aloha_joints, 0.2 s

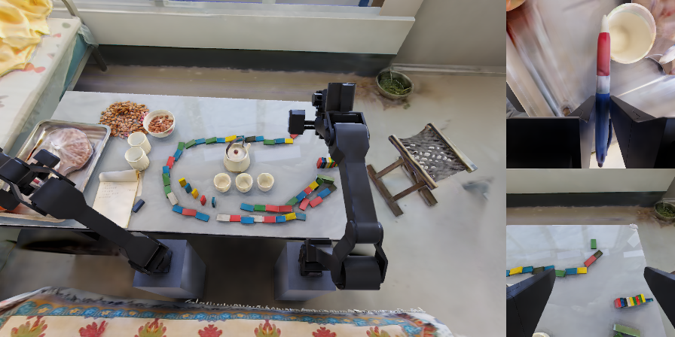R joints 1 69 73 -44 1 1, 349 -227 272, 76 0 -65, 0 -100 0, 86. L joints 63 123 108 -71 4 0, 204 611 83, 11 3 -99, 89 -45 8, 11. Camera -149 -39 845, 50 -1 -87, 2 -100 2
[1.107, 2.140, 1.877, -1.233, 0.078, 0.005, 0.13, 0.019, 1.205, 1.277, -0.772, 0.013, 0.015, 1.00]

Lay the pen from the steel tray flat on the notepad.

[1.052, 1.976, 1.646, -1.180, 0.094, 0.122, 0.00, 0.019, 1.205, 1.277, -0.772, 0.013, 0.015, 1.00]
